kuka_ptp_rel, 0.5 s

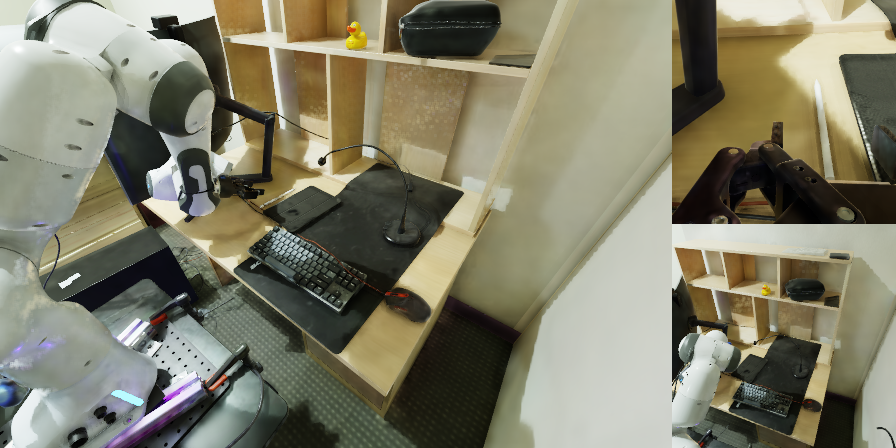R joints -14 45 46 -126 -137 114 -40, 612 262 81, 89 -11 -44, -14 -99 -3, 69. Camera 91 -482 625, 61 46 -64, 58 -81 -2

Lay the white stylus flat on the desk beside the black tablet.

PTP_REL {A1 0.48, A2 -5.16, A3 0.35, A4 -1.68, A5 3.46, A6 2.56, A7 0.45}
GRIP(88.6)
